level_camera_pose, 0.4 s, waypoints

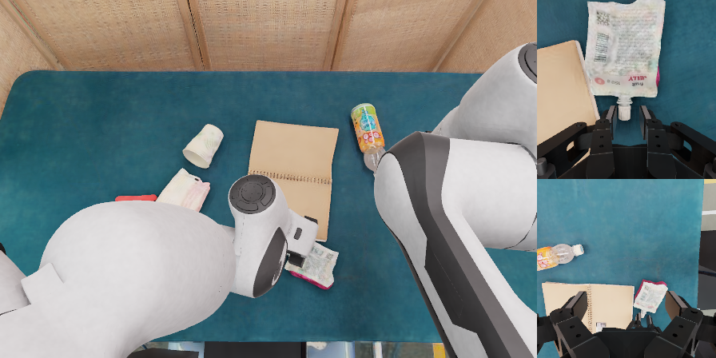R 242 574 192, 0 100 0, -8 0 -100, 85. L 33 834 151, 16 98 -7, -37 -1 -93, 27. Camera 868, 1 93 36, 100 -1 0
R560644298500600500492500400085 L508709288516598493463499407027

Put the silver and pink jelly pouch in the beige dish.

L509712289516598492461499408027
